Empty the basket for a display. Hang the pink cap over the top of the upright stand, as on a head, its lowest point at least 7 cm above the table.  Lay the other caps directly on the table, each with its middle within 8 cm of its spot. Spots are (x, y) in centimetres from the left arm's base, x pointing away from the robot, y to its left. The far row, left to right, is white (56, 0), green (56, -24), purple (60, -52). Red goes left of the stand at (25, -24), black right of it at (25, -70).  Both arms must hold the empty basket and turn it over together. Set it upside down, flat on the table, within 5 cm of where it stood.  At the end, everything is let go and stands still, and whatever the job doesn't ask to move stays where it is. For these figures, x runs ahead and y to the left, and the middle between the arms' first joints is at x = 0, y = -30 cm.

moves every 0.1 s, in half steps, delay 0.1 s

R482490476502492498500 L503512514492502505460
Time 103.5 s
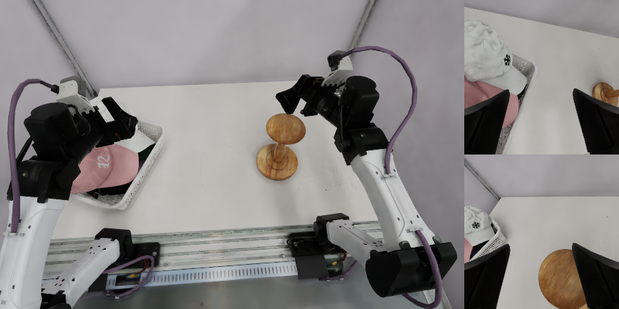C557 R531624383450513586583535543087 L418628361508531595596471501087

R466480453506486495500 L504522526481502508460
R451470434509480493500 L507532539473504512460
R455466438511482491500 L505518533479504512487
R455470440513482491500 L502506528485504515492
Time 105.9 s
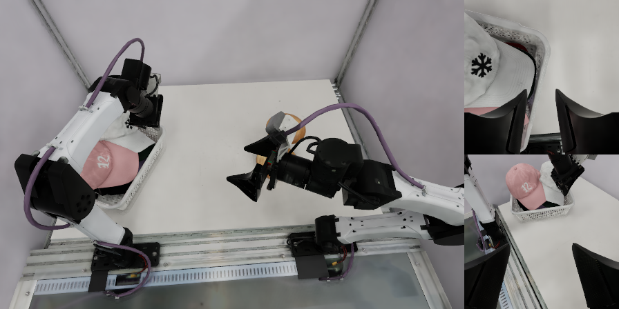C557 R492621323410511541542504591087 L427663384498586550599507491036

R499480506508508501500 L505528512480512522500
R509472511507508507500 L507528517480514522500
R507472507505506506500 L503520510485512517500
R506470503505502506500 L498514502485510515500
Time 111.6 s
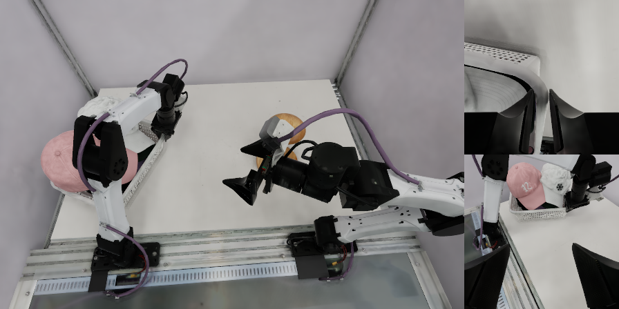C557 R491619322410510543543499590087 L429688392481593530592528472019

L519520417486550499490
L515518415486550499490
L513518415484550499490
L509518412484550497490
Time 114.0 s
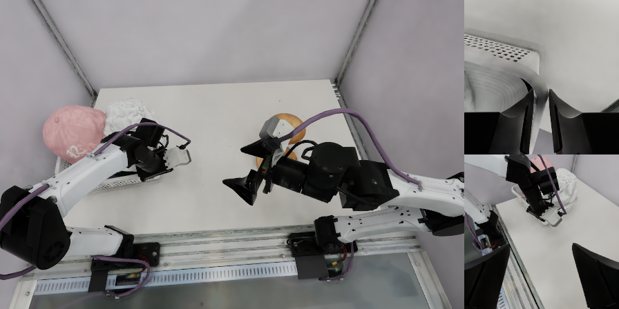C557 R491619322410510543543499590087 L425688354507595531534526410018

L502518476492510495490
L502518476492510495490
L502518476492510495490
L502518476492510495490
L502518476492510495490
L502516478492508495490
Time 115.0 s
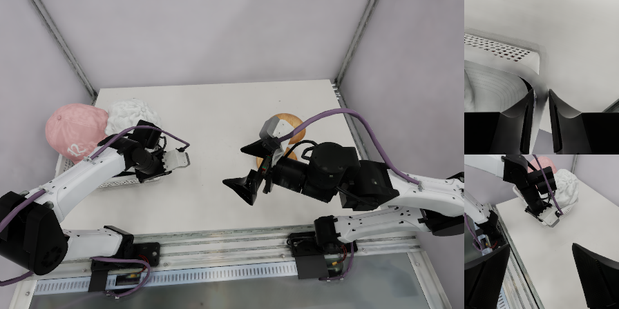C557 R491619322410510543543499590087 L425688353509595531530527408018

L506514476490498497490
L507512470490494497490
L507512464490492497490
L505510460490490497490
L506508458490488497490
L506508458490484499490
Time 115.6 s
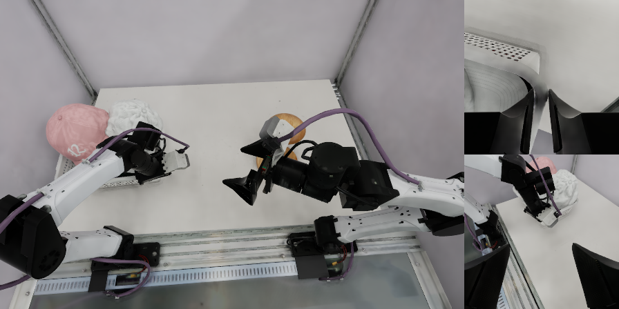C557 R491619322410510543543499590087 L425688351510594531530527408017

L505506460490484499490
L503506468490484499490
L500506474490484499490
L498506478492484499519
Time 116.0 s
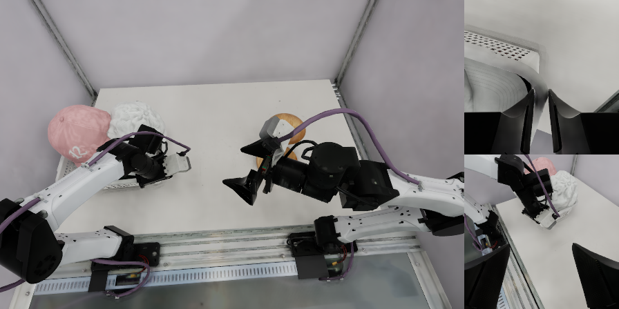C557 R491619322410510543543499590087 L426688349510595531530527408017

L498506480492484499519
L498506480492484499518
L501502490496486498500
L503498494498488498500
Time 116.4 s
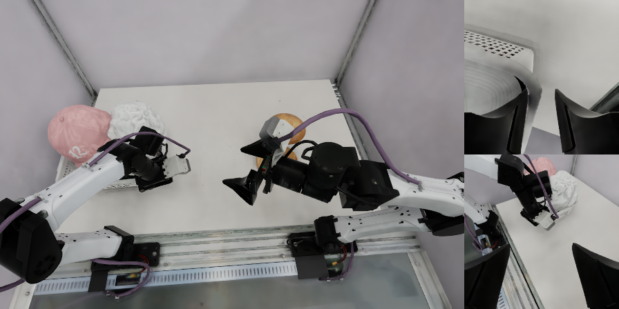C557 R491619322410510543543499590087 L425689346509596528531524408035

L503498494498488498500
L503500494498488498500
L503498494498488498500
L503500494498488498500
L503500494498488498500
L503500494498488498500
L503500494498488498500
L503498494498488498500
L501500494498488498500
L501500494498490498500
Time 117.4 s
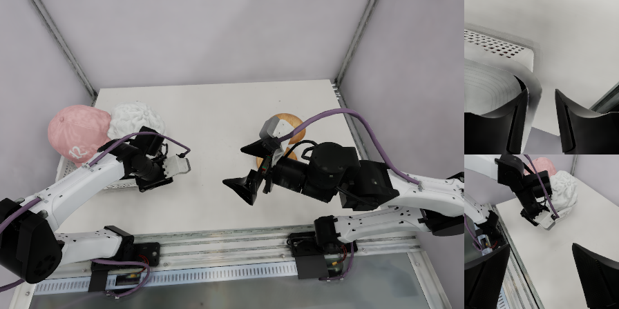C557 R491619322410510543543499590087 L425689346509596528533524409035

L500498496498492498500
L500498496498492498500
L500500496498492498500
L500500496498492498500
L500498496498492498500
L501500494498492498500
L501500494498492498500
L501500494498492498500
L500498496498494498500
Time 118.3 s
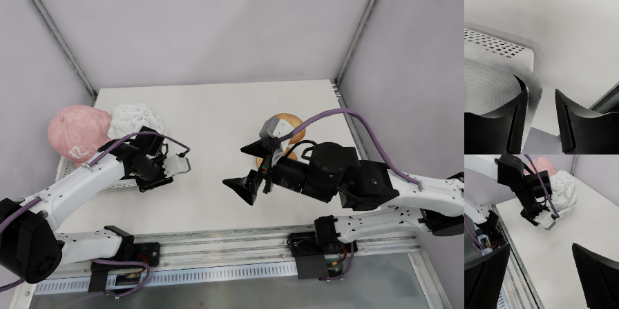C557 R491619322410510543543499590087 L425689346509596528533524409035

L500500496498494498500
L500500496498494500500
L500500496
L500498496
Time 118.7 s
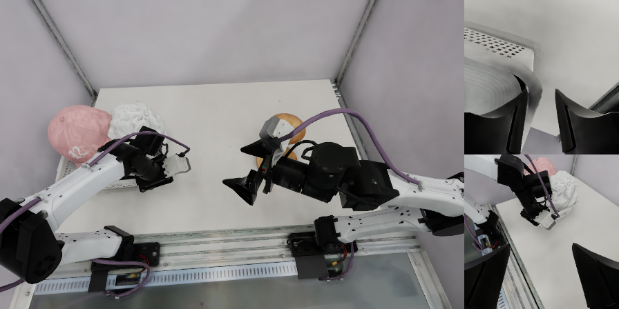C557 R491619322410510543543499590087 L426689346509596528534524409035

L500500496
L500498496
L500500496
L500498496
L499472492
L495446488
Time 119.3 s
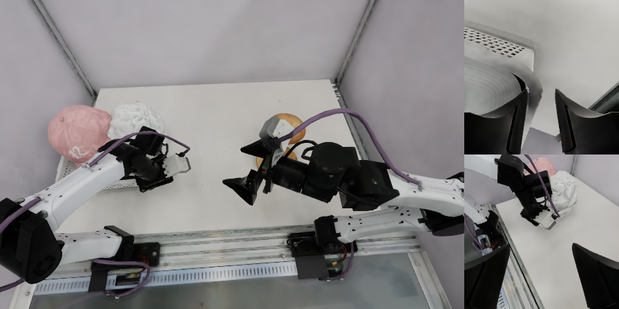C557 R491619322410510543543499590087 L426689346509596528535524409035

L489416483506502501508
L483392487514506501508
L475394492528514506506
L466406499535520511500
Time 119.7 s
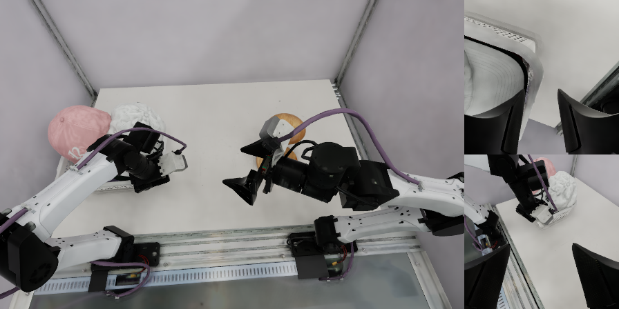C557 R491619322410510543543499590087 L424680343509595529535524409043

L457420504540526520500
L451422510546528522500
L443430509548528522500
L435442505550528522500
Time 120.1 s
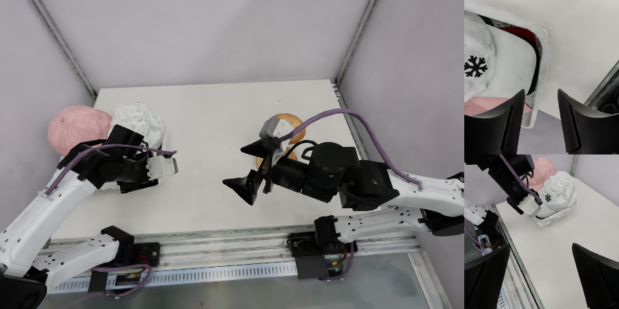C557 R491619322410510543543499590087 L420669341511589544523541412043

L430466500548528522500
L432484498546530522500
L449494508548532522500
L468496517550536520500
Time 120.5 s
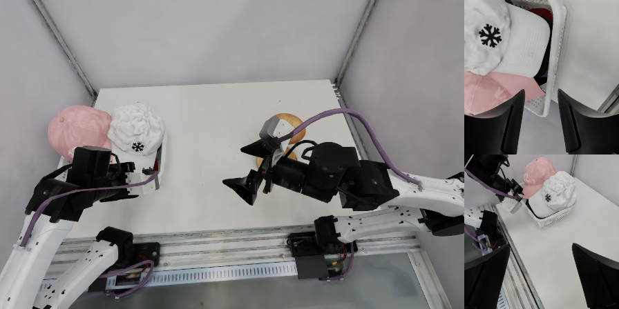C557 R491619322410510543543499590087 L408665336509578562513561422043

L485492529552540525500
L491482533556540527500
L497474540555538533500
L499472540555536537500
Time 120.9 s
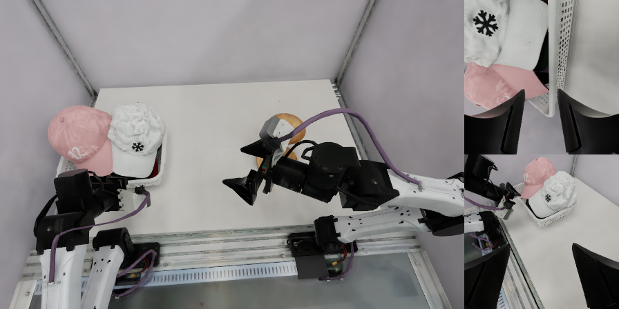C557 R491619322410510543543499590087 L402670336509564576500577436043

L505476541543532532500
L507480537534526525500
L505480533525518518500
L504482528519512514500
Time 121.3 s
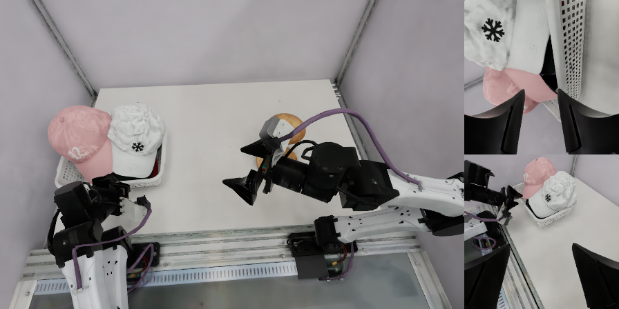C557 R491619322410510543543499590087 L402672338512556582486583446043

L500482524517506511500
L496484522515504509500
L490488521515500509500
L486484519513496509500
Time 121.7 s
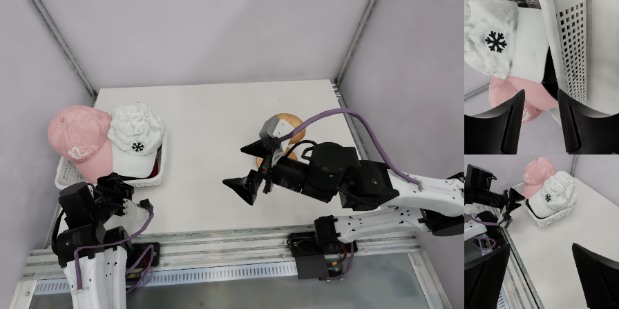C557 R491619322410510543543499590087 L405674340516554583482584449043

L487478517513496507500
L485472515513496507500
L485472515511494507500
L487474513511496507500
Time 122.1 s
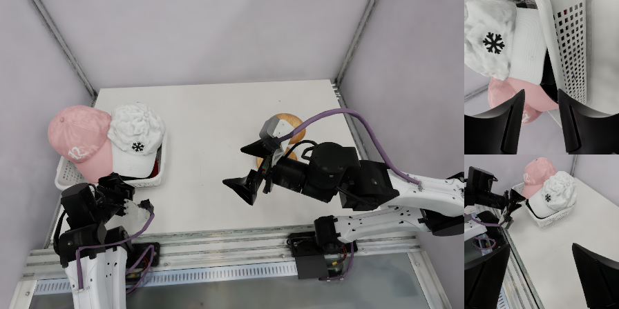C557 R491619322410510543543499590087 L404675340515553583481584449043

L489474513511496507500
L487474513511496507500
L487474513511496507500
L485474513512496505500
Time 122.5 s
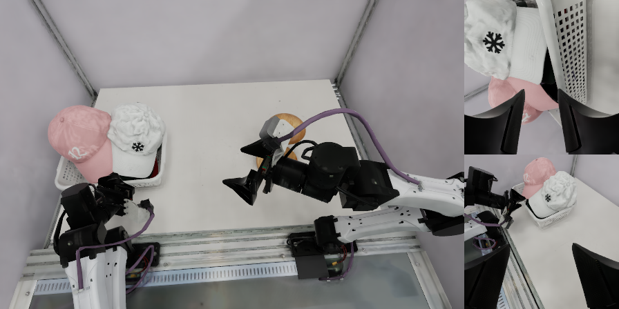C557 R491619322410510543543499590087 L404675340515553583481584450043

L487474513512496505500
L489474513511496507500
L493476513511498507500
L491474513511498507500
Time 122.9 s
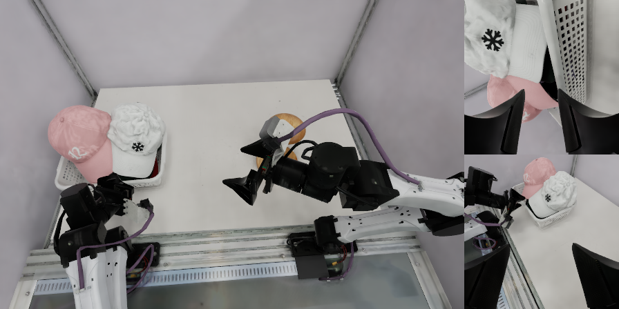C557 R491619322410510543543499590087 L404675340515553583481584450043

L485476513512496505500
L483476513510494505500
L485476513510494505500
L493476513510500505500
